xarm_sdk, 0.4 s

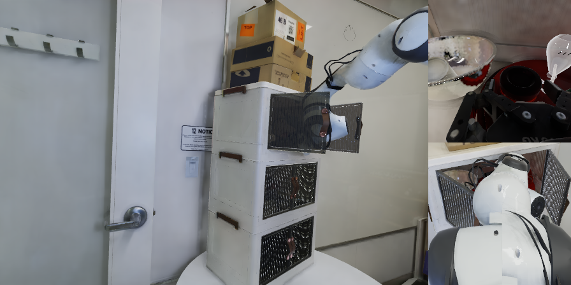R 833 -232 575, 92 20 -33, 21 -98 0, 87. Camera 152 570 628, 82 -57 -4, -57 -82 5
arm.set_servo_cartesian([833.1, -232.2, 575.4, -179.8, -70.6, 12.0])
arm.set_gripper_position(848)

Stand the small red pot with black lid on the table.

arm.set_servo_cartesian([834.4, -232.0, 576.1, -179.8, -70.7, 12.4])
arm.set_gripper_position(548)
